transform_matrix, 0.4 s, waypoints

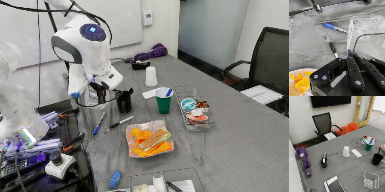R 323 -98 183, -1 40 -92, 26 89 38, 2. Camera 242 -737 606, 33 76 -56, 90 -44 -6
matrix: -0.965 0.263 -0.014 0.323 0.236 0.887 0.397 -0.098 0.117 0.380 -0.918 0.183; gripper: 0.002

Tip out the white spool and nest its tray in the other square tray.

matrix: -0.919 -0.383 -0.093 0.344 -0.386 0.824 0.416 0.030 -0.083 0.418 -0.905 0.186; gripper: 0.000
